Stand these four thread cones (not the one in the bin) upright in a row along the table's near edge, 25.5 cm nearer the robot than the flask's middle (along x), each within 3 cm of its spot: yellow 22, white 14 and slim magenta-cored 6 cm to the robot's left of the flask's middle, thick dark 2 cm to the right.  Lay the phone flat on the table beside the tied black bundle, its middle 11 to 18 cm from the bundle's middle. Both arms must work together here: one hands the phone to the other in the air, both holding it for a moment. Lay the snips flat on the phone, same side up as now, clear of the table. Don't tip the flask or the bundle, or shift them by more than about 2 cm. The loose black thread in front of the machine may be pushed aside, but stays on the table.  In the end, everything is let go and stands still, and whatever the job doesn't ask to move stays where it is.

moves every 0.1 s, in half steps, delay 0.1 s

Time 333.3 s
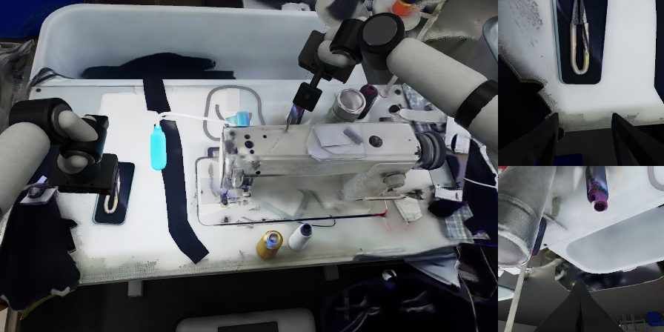C563 R563654383522590537414500550003e595584290 L450677319501600499600499496044e446588254

R463584511494540503540
R445606491492542505527
R453606482493528505516
R470596481497514506500
R497568490502506502500
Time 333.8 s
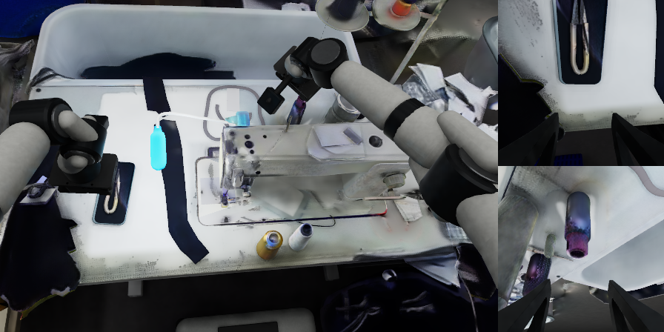C563 R554674384528592526432500573049e580596294 L450677319501600499600499496044e446588254

R510552497
R506524501
R500508502
R496498502
R496496504
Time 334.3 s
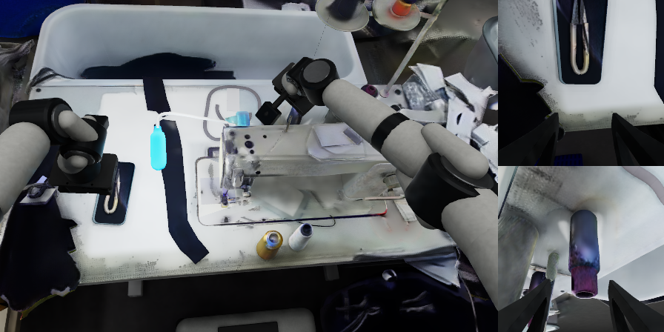C563 R556683382529592525434500575049e578601294 L450677319501600499600499496044e446588254

R500498504
hold
hold
hold
hold
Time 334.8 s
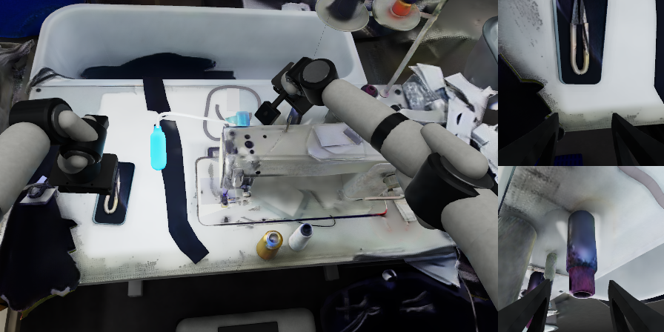C563 R555683383528592526434499575049e577601294 L450677319501600499600499496044e446588254

R503518506
R507534509
R504538502
R498538498
R498528500
R502526498
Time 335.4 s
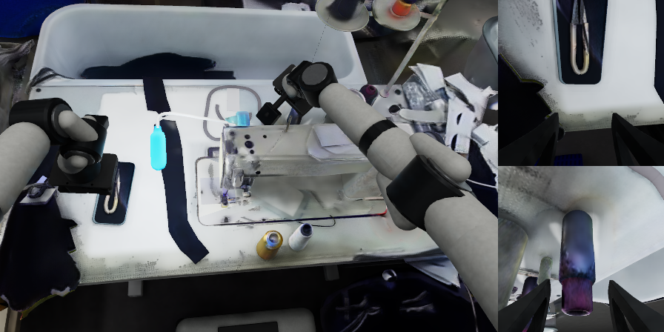C563 R557688386528592527435498576049e573605294 L450677319501600499600499496044e446588254

R504524496
R500518498
R496514498
R498514498
R500514496
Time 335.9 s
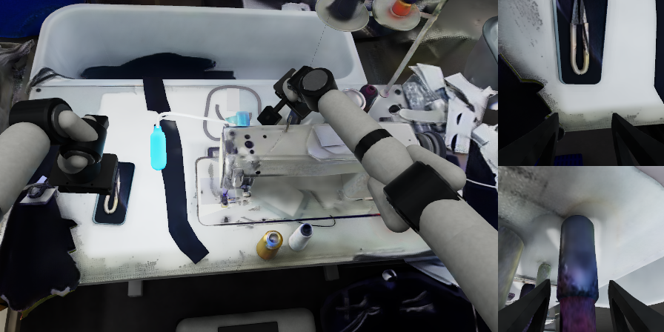C563 R558692386528592527434498575049e574610294 L450677319501600499600499496044e446588254

R500514496
R500512498
R498508498498498500460
R498506496498498500460
R498502496500500500464
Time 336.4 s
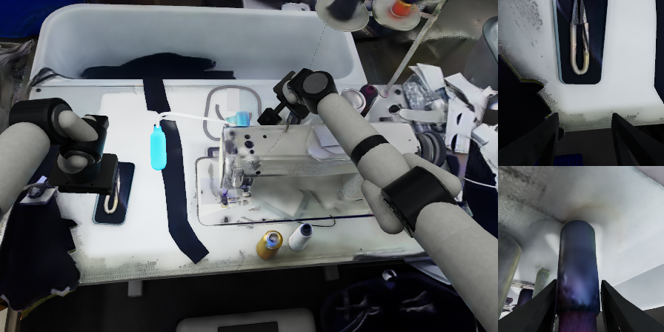C563 R558694386528592527434498575033e575614294 L450677319501600499600499496044e446588254

R500502498500500500471
R500500500500500500471
R504500500500500500471
R502502496
hold
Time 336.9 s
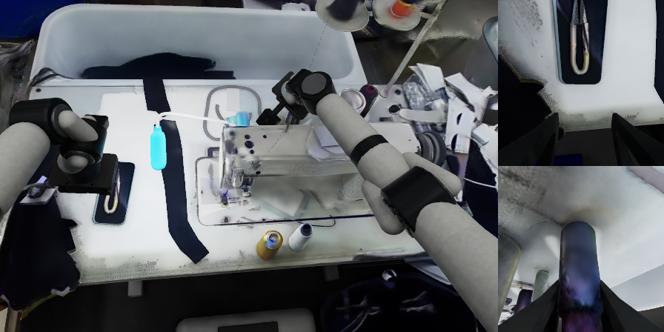C563 R557694386528592527433498575030e575613294 L450677319501600499600499496044e446588254

hold
hold
hold
R502474500
R502446500
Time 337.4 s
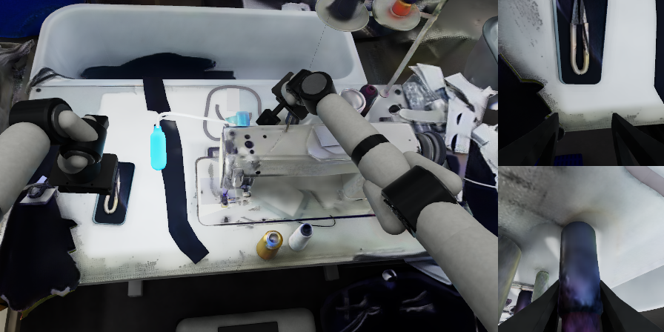C563 R557694385527593526433499574030e576611294 L450677319501600499600499496044e446588254

R509404509500496500490
R517376516500490502490
R524358504500484504490
R527354488498482504490e598420486
R533360467498484502490e609420475
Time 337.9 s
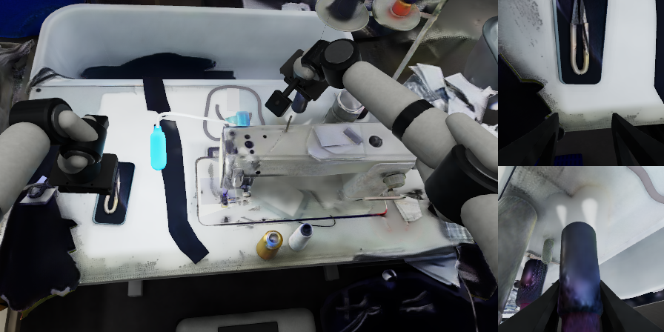C563 R558671384521594526427498568030e584594293 L450677319501600499600499496044e446588254

R538370453498486502490
R538382431498488502490
R535388421500490502490
R534398407500490502490
R535408401500492500490
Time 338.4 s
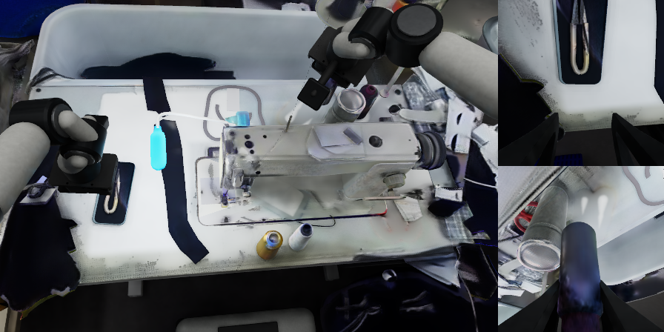C563 R563641367513596526418496557030e608574282 L450677319501600499600499496044e446588254

R534426389498496498490
R531438380498498498490
R525470372495500493490
R523496372493502491490
R514542381493502489490
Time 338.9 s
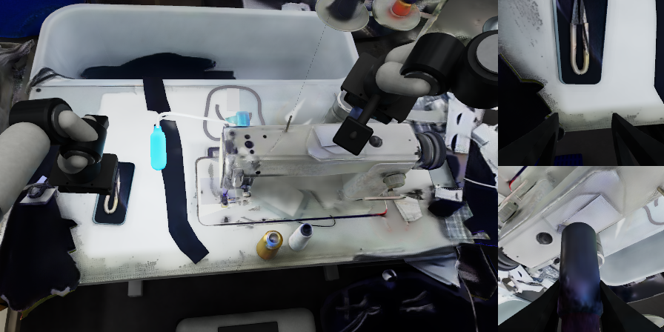C563 R568628338514596524416499554030e622560262 L450677319501600499600499496044e446588254

R511572393493502487490
R509598418497502490490
R508612436501500492490e511532515
R508622455506498497490e508542529
R508634457506498499490
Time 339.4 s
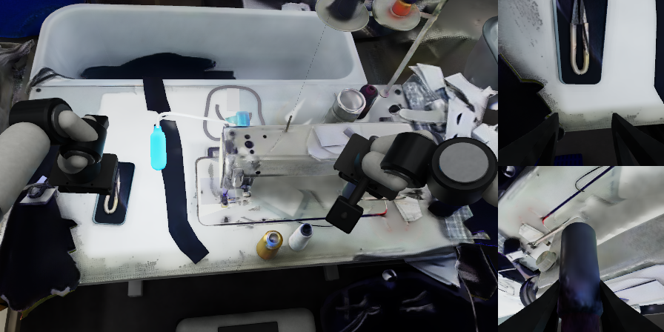C563 R572650316523595522417507556030e626561258 L450677319501600499600499496044e446588254

R509628461510496501490
R501620464514494503490
R501600464512496505490
R497582468510496505490
R497566486506496503490
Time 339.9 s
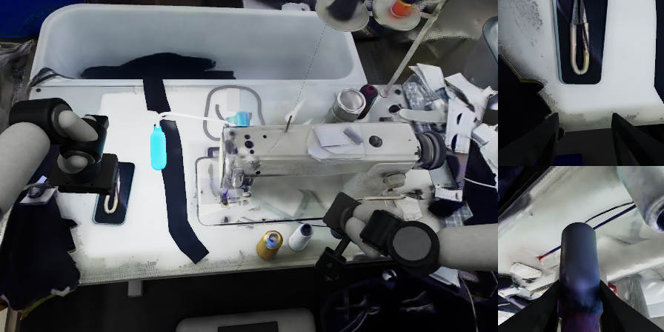C563 R575680307521593530417501555030e625574267 L450677319501600499600499496044e446588254

R494562497
R492546499
R492532497
R492522497e503528506
R496520502e506528505
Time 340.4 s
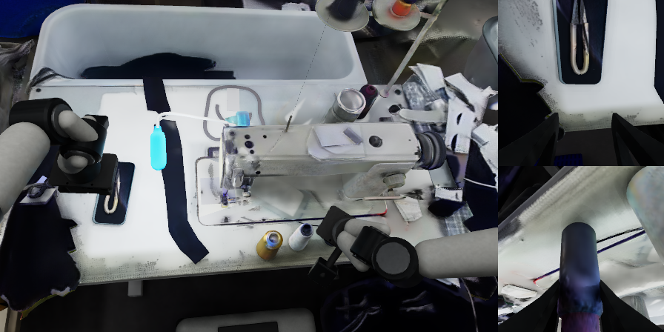C563 R575692306520593532416499554030e623582272 L450677319501600499600499496044e446588254

R500514498
R504504500
hold
hold
R500498502502500498520
R500498502502500498520
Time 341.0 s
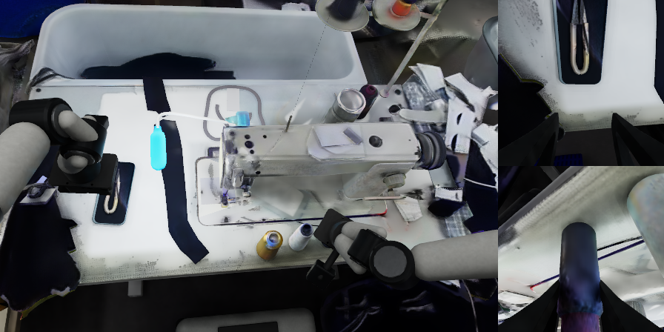C563 R574694306519593533416499554030e624585272 L450677319501600499600499496044e446588254

R500500498500500500518
hold
hold
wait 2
R497468494
R493436489
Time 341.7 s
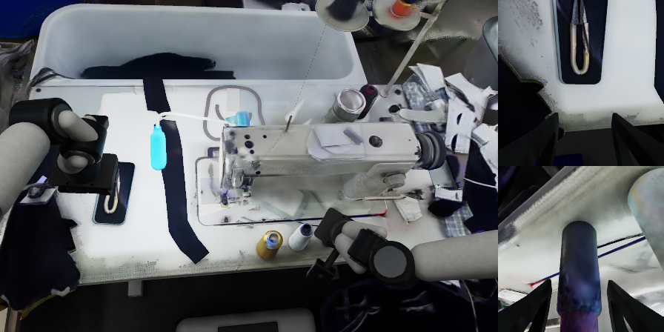C563 R574693306520592533416499554047e625584271 L450677319501600499600499496044e446588254

R500402504505518507500
R515388515507538515500
R523382532510548521507
R527386536510552523507
R527400540508552525507
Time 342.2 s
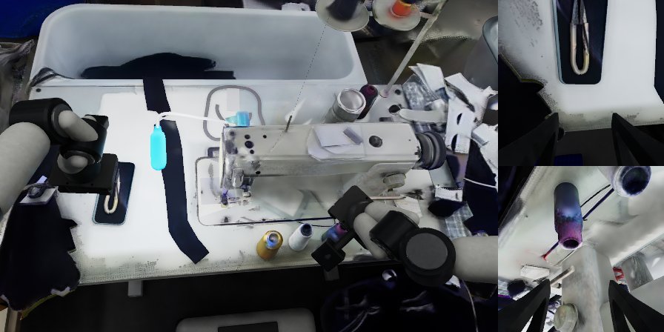C563 R575669309516593533432486572051e631573260 L450677319501600499600499496044e446588254

R524408546510550525500
R527422561508552525506
R526438569506550529505e502488496
R529454585508548529506e499498512
R532460597508548529500
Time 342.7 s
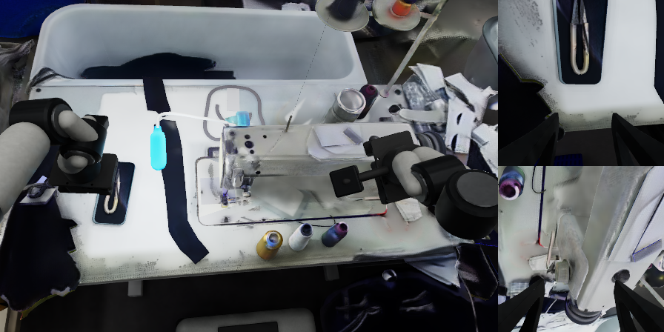C563 R581647324509594534475469592060e635570254 L450677319501600499600499496044e446588254

R527470607507546531506
R529492603503546532500
R533504603503546534506
R531508605505544535500
R535518601505544535505
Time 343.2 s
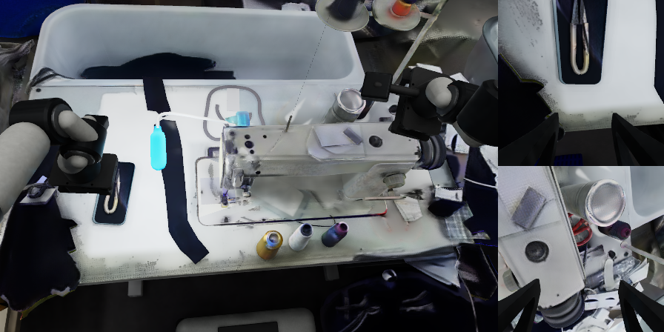C563 R591640352498592539525462589068e634576262 L450677319501600499600499496044e446588254

R534528595505542537500
R535540587505542537500
R535550581505542537500
R532568569507542539500
R533578559507540539500
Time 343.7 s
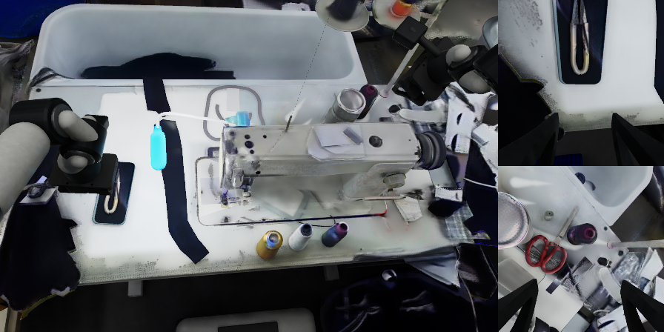C563 R603646376487586549567471568071e632592272 L450677319501600499600499496044e446588254

R531604541505540539500
R527618533507542539500
R504622526503538532500
R488620525498532524500
R466582523498520518500
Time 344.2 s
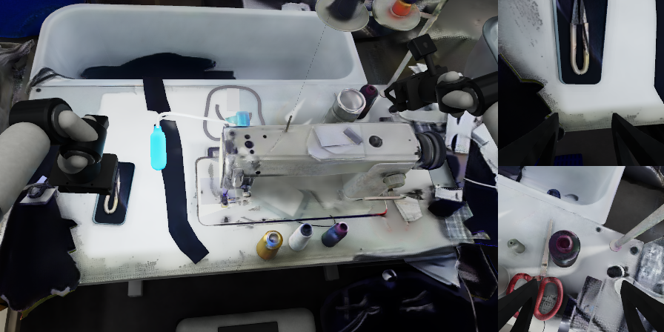C563 R611671387483578560592491538071e628612276 L450677319501600499600499496044e446588254

R464546523499512512500
R480512518502506504500
R493498511
R497492508
R501492506
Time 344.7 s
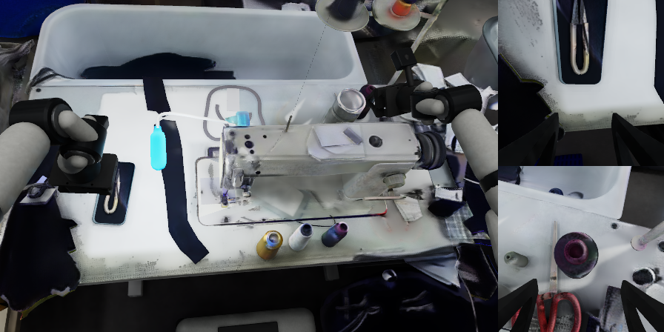C563 R607681389482578560595499530071e620619280 L450677319501600499600499496044e446588254

R499492506
R500492504
R500496502
hold
hold
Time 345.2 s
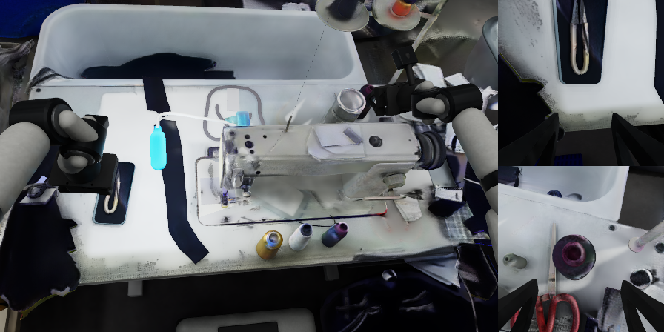C563 R607680390483578561595498530071e620619280 L450677319501600499600499496044e446588254

R491516511
R486530519
R481530514
R479526510
R487518513
R489518511
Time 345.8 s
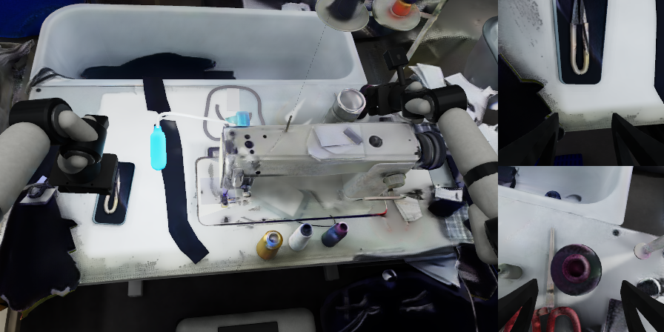C563 R605686393484577561595497530071e614620284 L450677319501600499600499496044e446588254

R487516507
R490514505
R493510505
R494508503
R492510503
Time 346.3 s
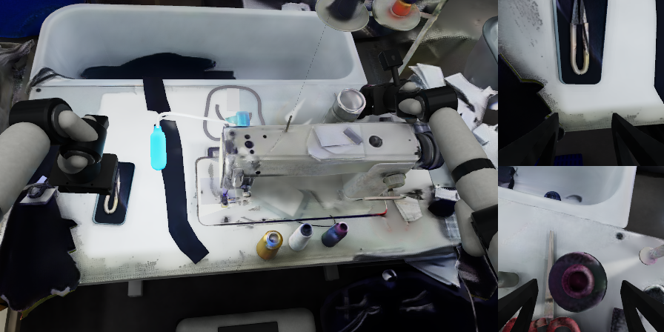C563 R604689395483577561595497530071e610620286 L450677319501600499600499496044e446588254

R494512503
R494512503
R494506501498498502460
R494502499498498502460
R496500500500498502460
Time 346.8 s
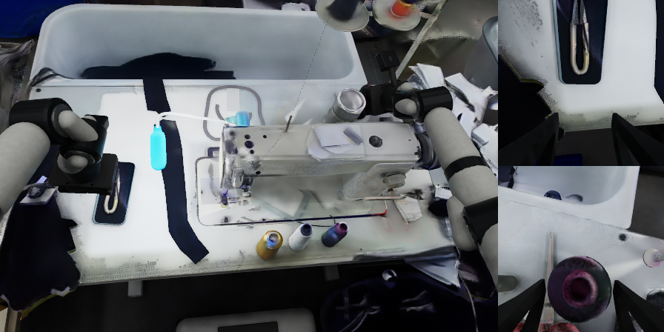C563 R603690396483578561595497530051e607620288 L450677319501600499600499496044e446588254

R498504498500500502460
R498504498500500502460
R500502498500500500460
hold
hold
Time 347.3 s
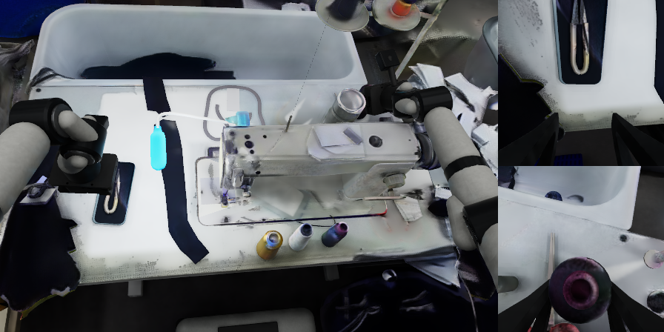C563 R603690397483577561595498530044e607620288 L450677319501600499600499496044e446588254

hold
hold
R502472500
R504446498
R542446476492490499490
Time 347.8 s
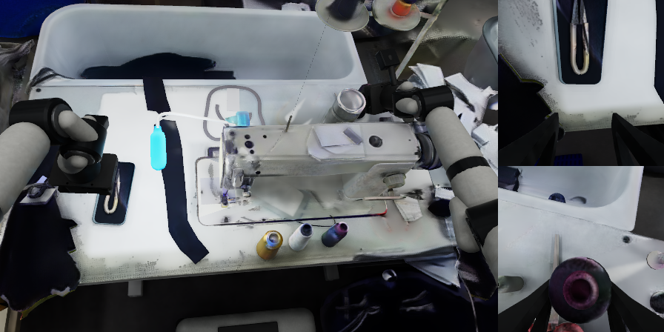C563 R602688396481577561595499531044e609619287 L450677319501600499600499496044e446588254

R578458453486482499490
R598442438478476494490
R594418436475472490490
R556374455481470490490
R533356467485472491490
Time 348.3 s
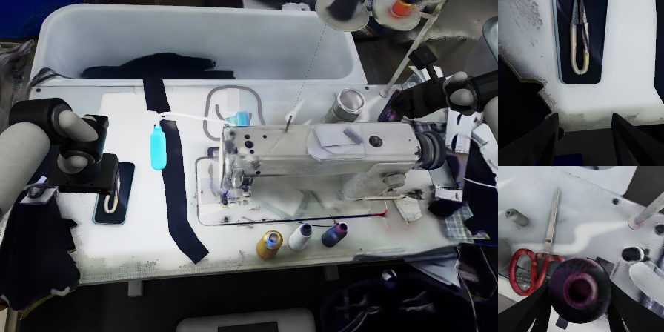C563 R617674382472587541587505549044e623606281 L450677319501600499600499496044e446588254

R517358461485472491490
R512370451483472492490
R509376439483472492490
R506374432485472493490
R497386419486468495490
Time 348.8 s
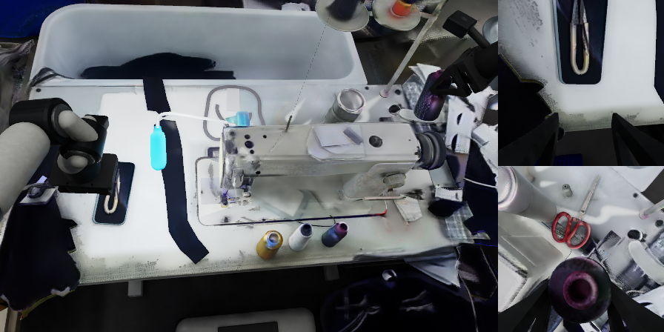C563 R618643369468593518571511570044e628584274 L450677319501600499600499496044e446588254

R494396411486466495490
R487430394488464499490
R480454384490462501490
R473500377489464507490
R470530383491466509490
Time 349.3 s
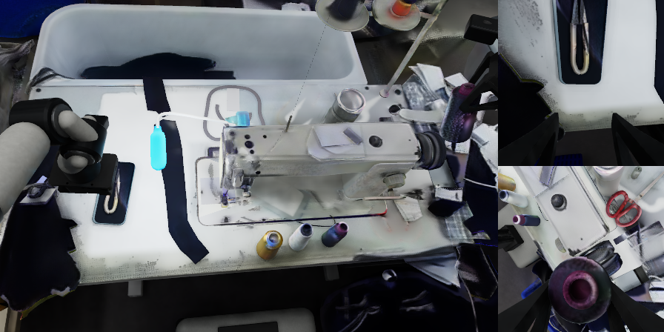C563 R612625343466594496544520588044e635570258 L450677319501600499600499496044e446588254

R467562397497468512490
R468584409501472514490
R468602425505476516490
R467610437509478517490
R468616451513482517490
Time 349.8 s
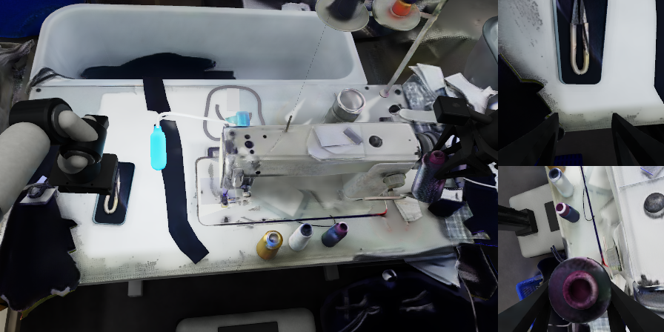C563 R602643320458589486514522596044e640569244 L450677319501600499600499496044e446588254

R467622459514484519490
R477622468522486522490
R485620471526486522490
R502602476523492516490
R508584479519496512490
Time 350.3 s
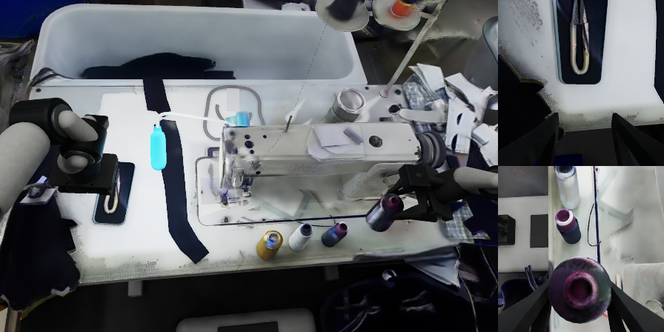C563 R594672311443582494497505600044e643578245 L450677319501600499600499496044e446588254

R503568490511498507490
R500564498
R498548502
R496530504
R500522504
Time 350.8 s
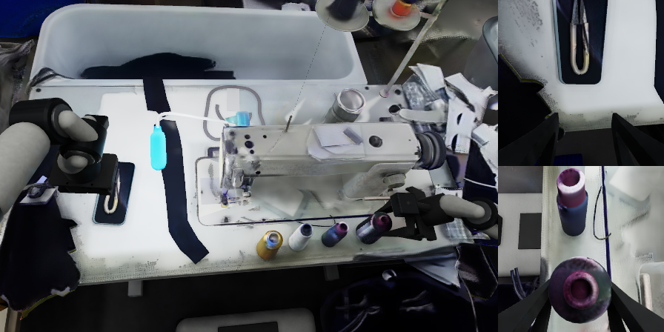C563 R595687308439579498496499600044e643586249 L450677319501600499600499496044e446588254

R501520506
R500514504
R500508502
R502502504
R502502504
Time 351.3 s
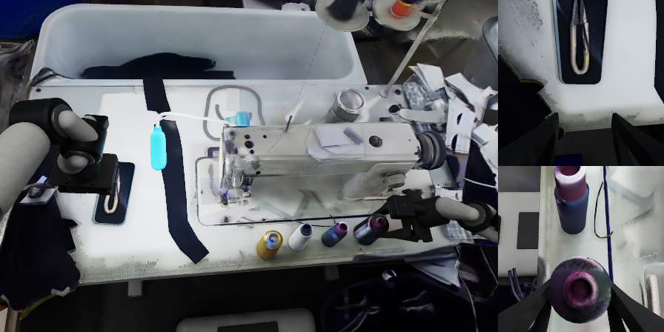C563 R595690309439579498495499600044e643588250 L450677319501600499600499496044e446588254

R501502506
R502502504
R502502504
R500502504
R500502504
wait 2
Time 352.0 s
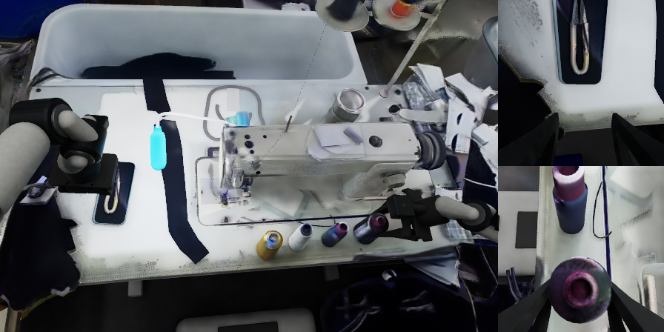C563 R595690309439579499495498600044e643588251 L450677319501600499600499496044e446588254

hold
hold
hold
R500500498498500500522
R502500498498500500522
R502500498498500500520
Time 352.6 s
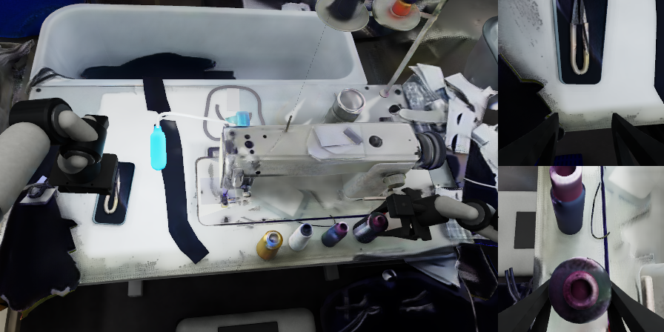C563 R595690310439579499495497600053e643588251 L450677319501600499600499496044e446588254

R500500498498500500505
hold
hold
hold
R508472501
R518446502
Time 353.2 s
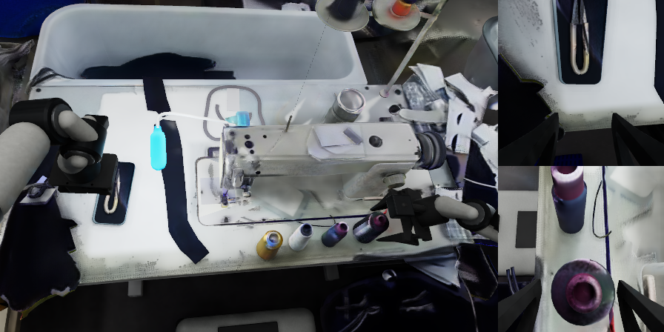C563 R595690309439579498495499600065e643587250 L450677319501600499600499496044e446588254

R534420499
R541412496
R541412494
R539418491
R531436491
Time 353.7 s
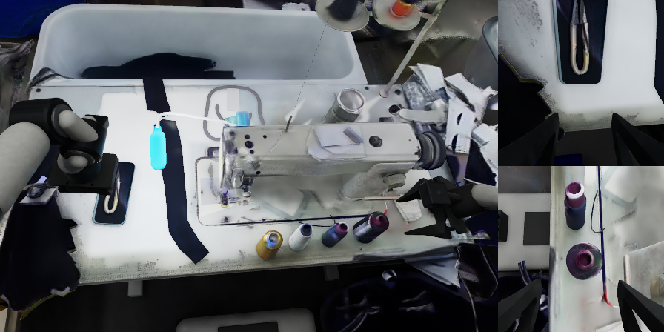C563 R603671308440580498495499600065e643576242 L450677319501600499600499496044e446588254

R523452492
R508476495
R500490498
R496498500
R496498498
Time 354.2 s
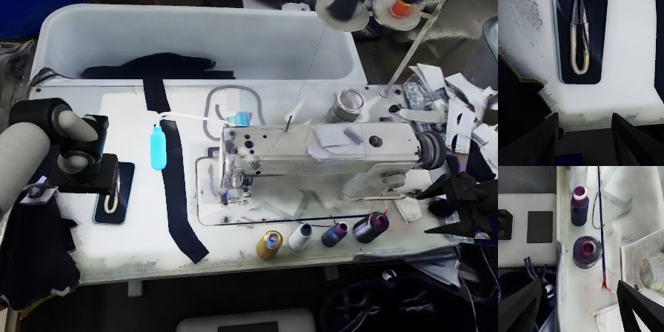C563 R607664307440580498496499600065e643571237 L450677319501600499600499496044e446588254

R496498498
R496498498
hold
hold
hold
hold
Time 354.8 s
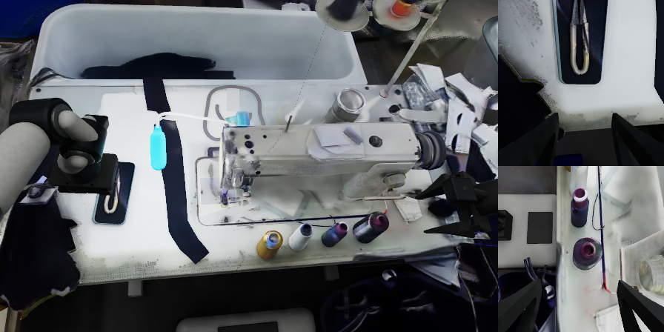C563 R606664307440580498496499600065e643571236 L450677319501600499600499496044e446588254

hold
hold
hold
hold
hold
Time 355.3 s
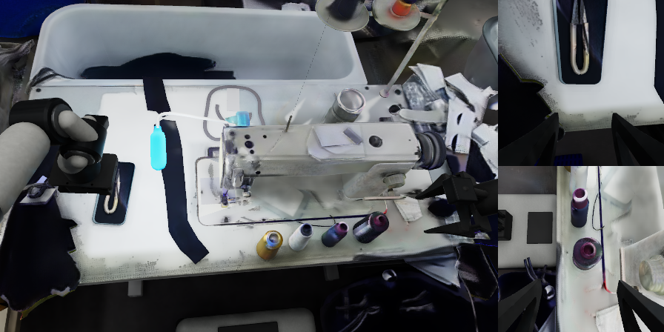C563 R606664307440580498496499600065e643571236 L450677319501600499600499496044e446588254

hold
hold
hold
hold
hold
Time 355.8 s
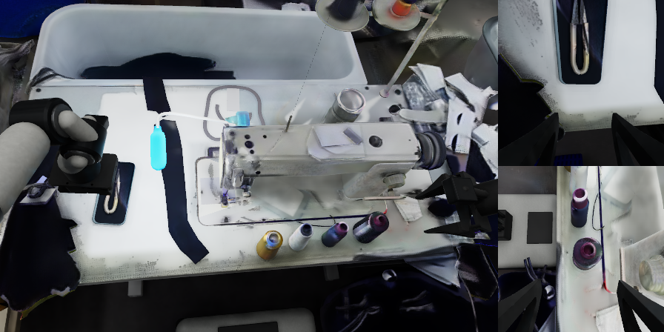C563 R606664307440580498496499600065e643571236 L450677319501600499600499496044e446588254

done
